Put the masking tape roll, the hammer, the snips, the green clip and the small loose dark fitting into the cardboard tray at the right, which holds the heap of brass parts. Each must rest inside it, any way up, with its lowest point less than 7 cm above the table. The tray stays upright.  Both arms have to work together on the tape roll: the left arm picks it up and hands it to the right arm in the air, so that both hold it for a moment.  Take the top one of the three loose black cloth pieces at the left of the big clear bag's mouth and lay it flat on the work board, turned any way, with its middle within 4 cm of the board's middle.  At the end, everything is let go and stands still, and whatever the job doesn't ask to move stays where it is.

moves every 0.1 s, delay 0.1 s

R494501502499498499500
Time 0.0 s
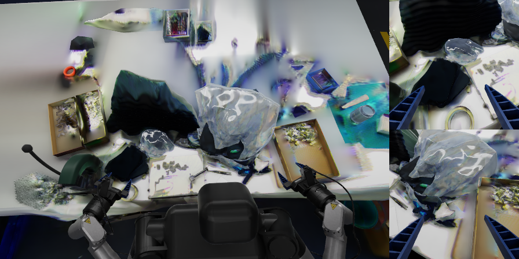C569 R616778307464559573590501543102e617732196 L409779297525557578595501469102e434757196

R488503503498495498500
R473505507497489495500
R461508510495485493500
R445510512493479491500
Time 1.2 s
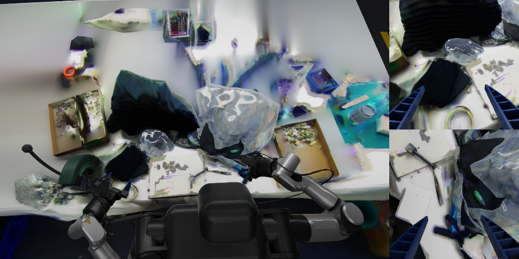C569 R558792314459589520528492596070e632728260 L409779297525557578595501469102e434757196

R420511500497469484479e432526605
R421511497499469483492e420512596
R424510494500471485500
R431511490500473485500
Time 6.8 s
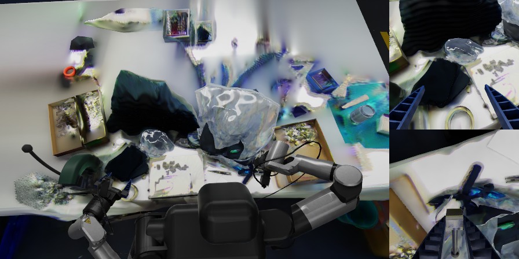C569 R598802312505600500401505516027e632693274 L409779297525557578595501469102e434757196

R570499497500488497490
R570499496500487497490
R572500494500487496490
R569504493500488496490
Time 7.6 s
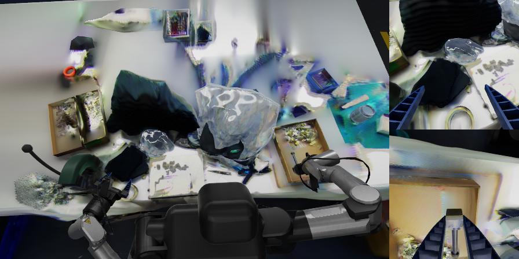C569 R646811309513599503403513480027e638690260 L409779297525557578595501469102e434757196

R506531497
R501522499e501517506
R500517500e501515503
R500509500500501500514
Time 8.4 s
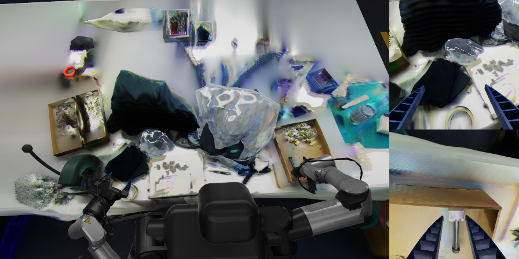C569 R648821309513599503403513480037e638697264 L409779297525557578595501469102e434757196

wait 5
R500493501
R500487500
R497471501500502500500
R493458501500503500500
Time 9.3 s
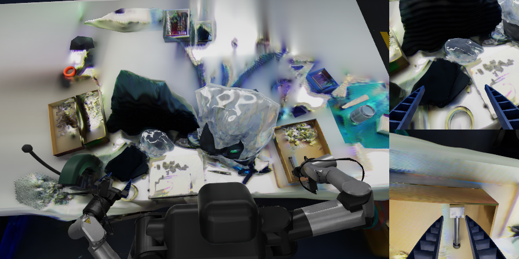C569 R647816308513599502403513481037e638694262 L409779297525557578595501469102e434757196

R481459504501508501500
R470466504501514502500
R454481504502520504500
R444492505502525504500
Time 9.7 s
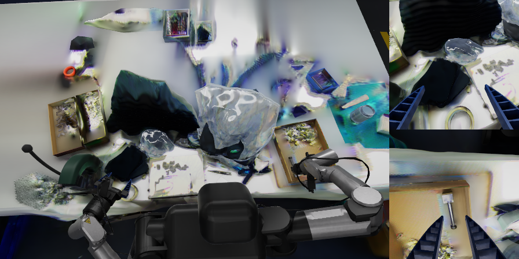C569 R637802309511599501401511504037e638688259 L409779297525557578595501469102e434757196

R435499503501527504500
R430500504501529504500
R429500503501529504500
R430500504502528504500
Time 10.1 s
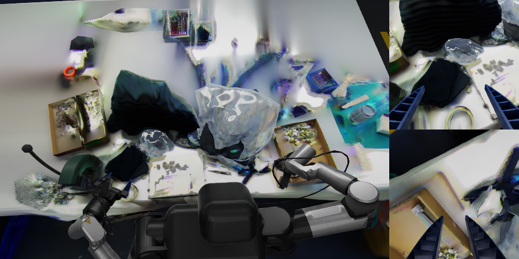C569 R610802309506600499413506549037e636692266 L409779297525557578595501469102e434757196

R430500504502528504495e492529531
R430500503501529503495e488535534
R429501501500530503500
R429501501501529503500
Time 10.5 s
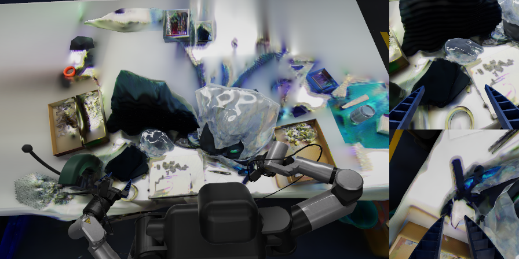C569 R583802310502600499444502583033e630703279 L409779297525557578595501469102e434757196

R429500504501529502500
R430499503501529502500
R433499504501528501500
R436500503500527501500
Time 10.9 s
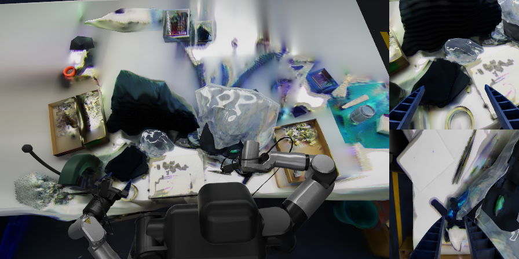C569 R556802310500600500487500599033e615714295 L409779297525557578595501469102e434757196

R448512503500522500500e454513528
R459523502500517500500e460510521
R477536501500510499500
R487543500500505500500
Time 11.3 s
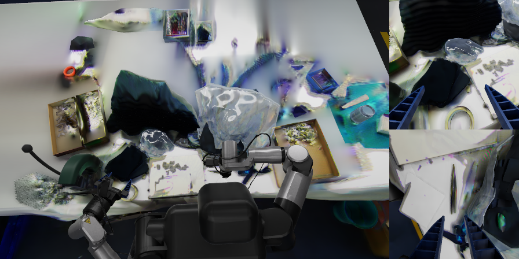C569 R538810312499600501513499599033e600721303 L409779297525557578595501469102e434757196

R496536497
R500524496e491502503
R500511499e494495504
R502503501
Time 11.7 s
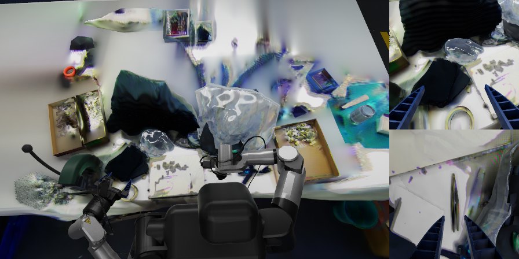C569 R538821311499600500516500599033e596725304 L409779297525557578595501469102e434757196

hold
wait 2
R500505500
R501509500
R501514499
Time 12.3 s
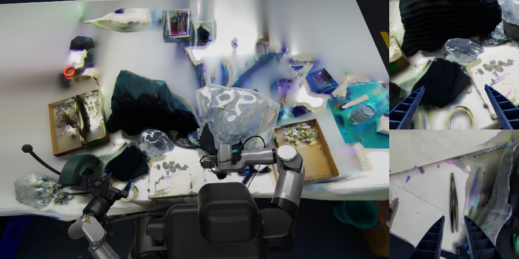C569 R538822312499600500516500599033e595725304 L409779297525557578595501469102e434757196

R501518499e494504501
R501516499e493502502
R502512500
R500506501
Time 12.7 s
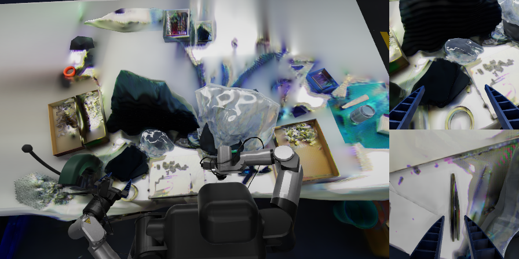C569 R538828311500600500515500599033e594727304 L409779297525557578595501469102e434757196

R500503500
hold
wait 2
R500502499
R500503500
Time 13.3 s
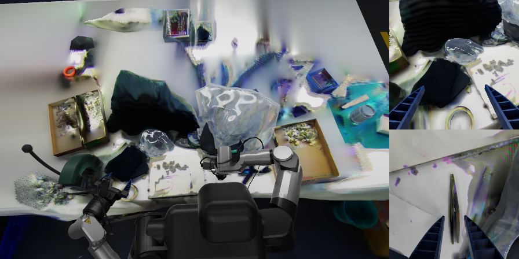C569 R538829311500600500516500599033e594727304 L409779297525557578595501469102e434757196

R500503500
R500503500
R500504500
R500504500
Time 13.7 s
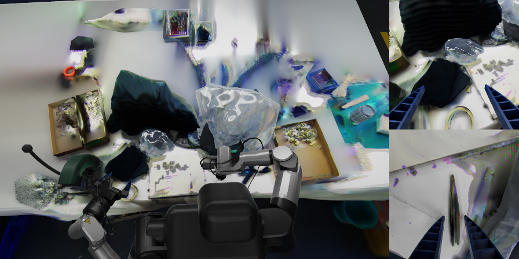C569 R538830311500600500516500599033e593728304 L409779297525557578595501469102e434757196

R500503500
R500503500
R500504500
R500504500
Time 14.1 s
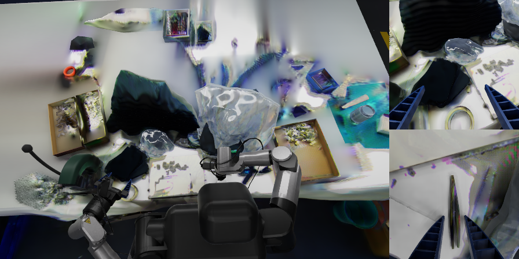C569 R538831311500600500516500599033e593728304 L409779297525557578595501469102e434757196

R500500500
hold
R500499500
R500498500
hold
R501499500500500500468
R501500500500500500468
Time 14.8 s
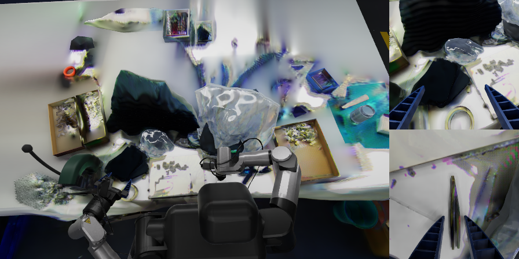C569 R538831311500600500515500599019e593729304 L409779297525557578595501469102e434757196

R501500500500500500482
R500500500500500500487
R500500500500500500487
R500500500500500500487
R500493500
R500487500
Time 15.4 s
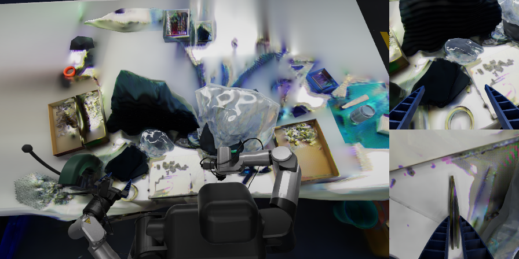C569 R538831311500600500515500599014e594727304 L409779297525557578595501469102e434757196

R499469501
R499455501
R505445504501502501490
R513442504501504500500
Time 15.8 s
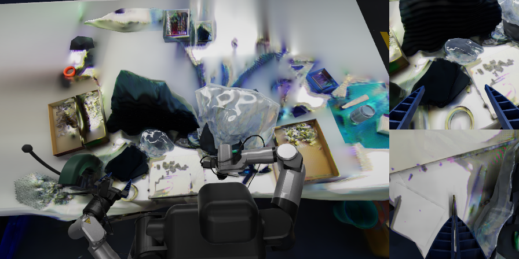C569 R539815310500600499517501599000e598719304 L409779297525557578595501469102e434757196

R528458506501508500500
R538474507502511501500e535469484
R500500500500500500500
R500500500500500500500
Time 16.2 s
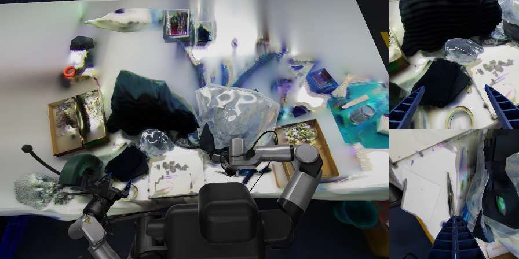C569 R548804312500600500525500597000e607709302 L409779297525557578595501469102e434757196

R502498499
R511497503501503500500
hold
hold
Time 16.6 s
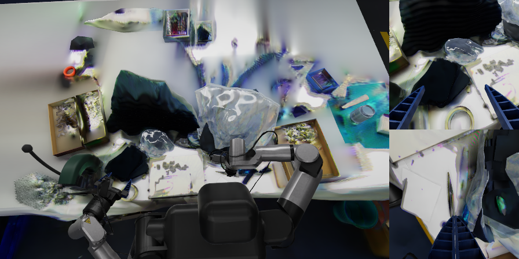C569 R548803312499600500526500597000e607709302 L409779297525557578595501469102e434757196

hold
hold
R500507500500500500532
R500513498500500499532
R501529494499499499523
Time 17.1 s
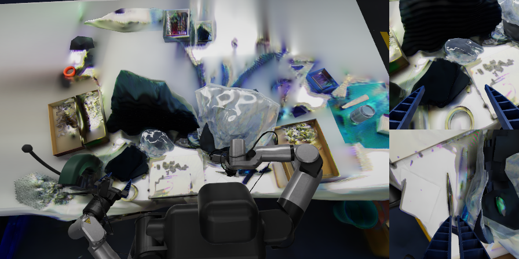C569 R548806312499600501526499597027e606711302 L409779297525557578595501469102e434757196

R501541492499498499506
R504548490
R503549491499499499500
R502538494
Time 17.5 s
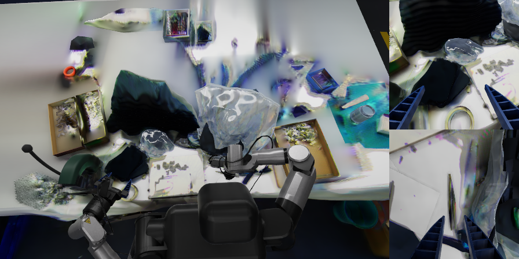C569 R548823310499600501524499597032e604719302 L409779297525557578595501469102e434757196

R501526495
R500516499
R501513499
R501507499500499500468
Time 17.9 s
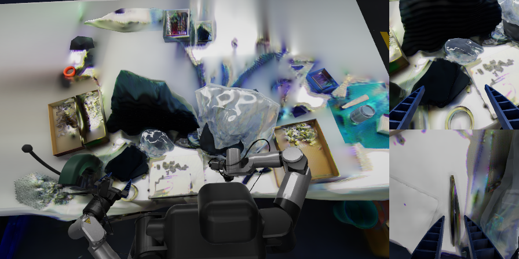C569 R548831309500600500524500597032e602724302 L409779297525557578595501469102e434757196

R501503499500499500468
R500500499499500500482
R500500500499500500487
R501500501500500500487
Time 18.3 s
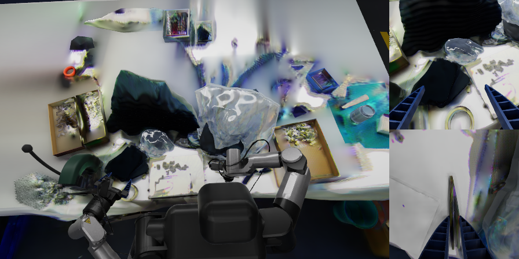C569 R549831309500600499523501597014e602725301 L409779297525557578595501469102e434757196

R501500501501500500487
hold
hold
hold
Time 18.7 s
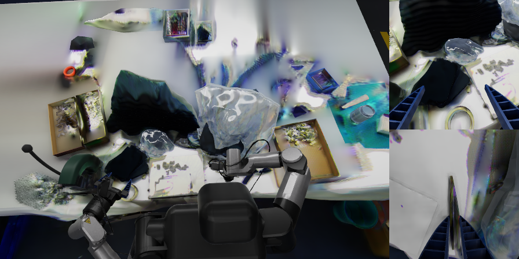C569 R549831309500600500523500597014e602725301 L409779297525557578595501469102e434757196

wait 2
R500493500
R500486500
R499467502
R499453502
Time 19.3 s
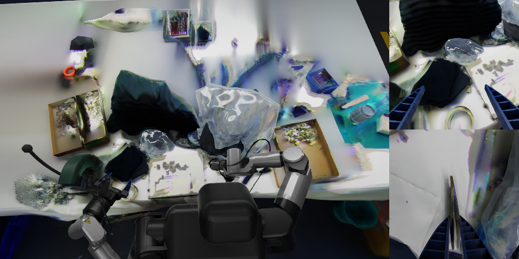C569 R549825308500600499524501597014e604720301 L409779297525557578595501469102e434757196

R505443506501502501490
R513441506501504500490
R529458509502508500490
R539476509502511501490
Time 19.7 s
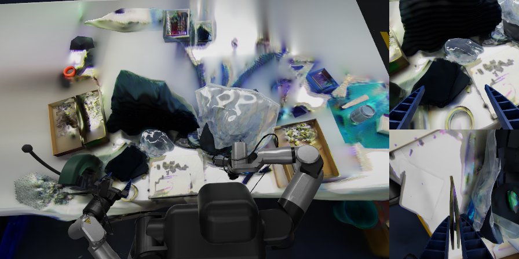C569 R555805310499600500529501596014e613708298 L409779297525557578595501469102e434757196

R556491507501517500490
R564497507501520499490
R570500507500521498490
R571501508500521499490
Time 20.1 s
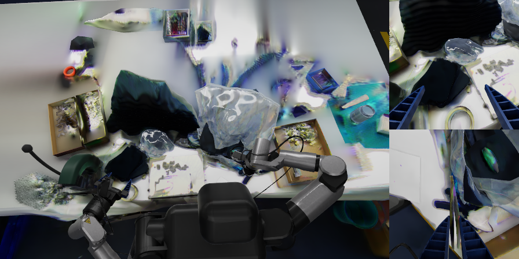C569 R579802313500600500552500585014e626700285 L409779297525557578595501469102e434757196

R572501508501521498490e524490460
R574500507502522497490e519491464
R572500507502522498490
R572500508501521497490
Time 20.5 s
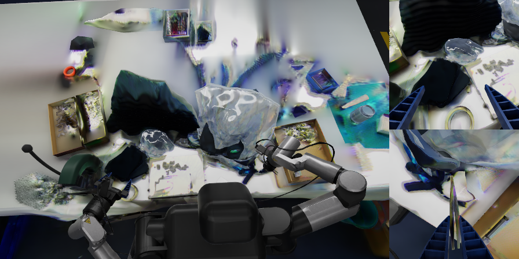C569 R607803316502600502575497567014e634696271 L409779297525557578595501469102e434757196

R573500508502521496490
R572500508502521496490
R573500507502521496490
R572500508502521496490
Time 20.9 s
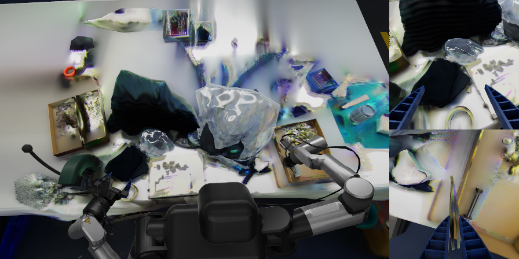C569 R635803320507600503590493542014e636694267 L409779297525557578595501469102e434757196

R561508505502518496490
R549516505502515496490
R531534502501509498490e499531510
R520547501500505498490e497540512
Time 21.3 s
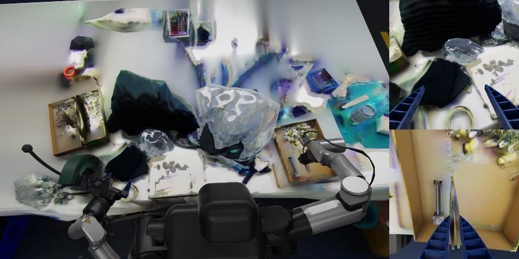C569 R656809323513599504596487523014e636700269 L409779297525557578595501469102e434757196

R507546498499503500490
R503535498
R501522501
R500517500
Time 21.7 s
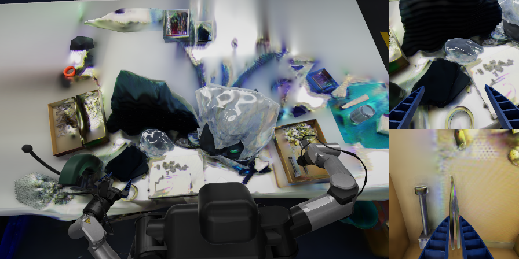C569 R658823322513599503597487521014e635711272 L409779297525557578595501469102e434757196

R500509500500500500515
R500504500500501500515
R500501500500501500512
hold
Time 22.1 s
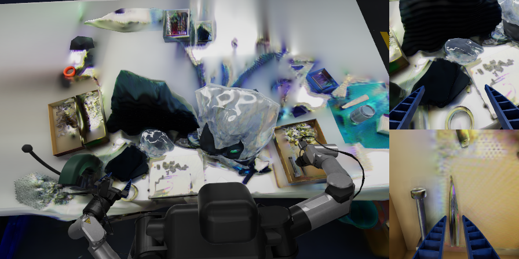C569 R658826322513599503597487520027e634713273 L409779297525557578595501469102e434757196

hold
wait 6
R500493500
R500487500
R500470502501498500500
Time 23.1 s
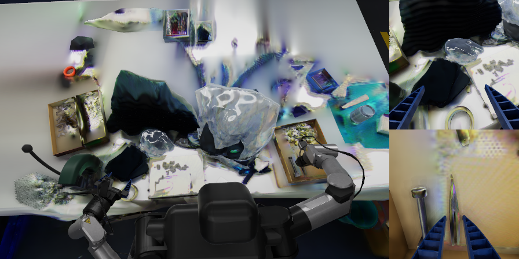C569 R658824322513599503597487520027e635710272 L409779297525557578595501469102e434757196

R498457502
R489452504500491500500
R479454504499483501500
R464470505499473502500
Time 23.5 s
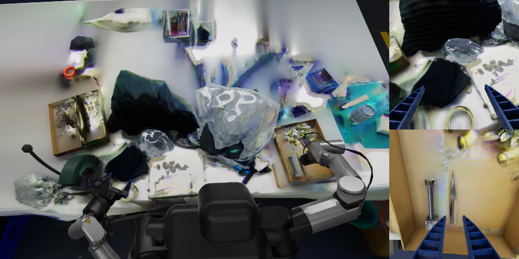C569 R653807322512599503594488532027e637701268 L409779297525557578595501469102e434757196

R456484505499467501500
R448495504497462502500
R447496504497461502500
R446498505498461502500
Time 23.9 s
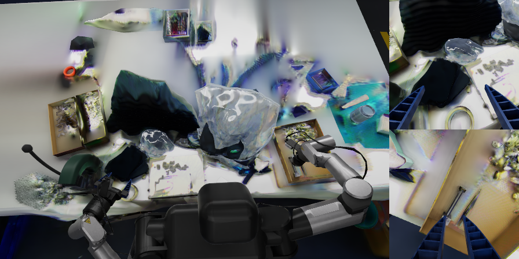C569 R635803323508600504566492575027e637697267 L409779297525557578595501469102e434757196

R445499504498461502500
R446499504498461502500e498514508
R446499504498461502500e497517511
R445500503498461502500
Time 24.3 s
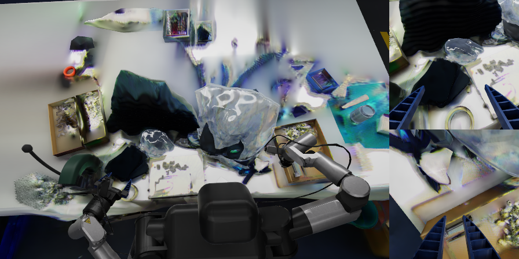C569 R614803324503600504515496599027e635700271 L409779297525557578595501469102e434757196

R446500503498461501500
R445498505499461501500
R445498505499461501500
R446499504499461501500
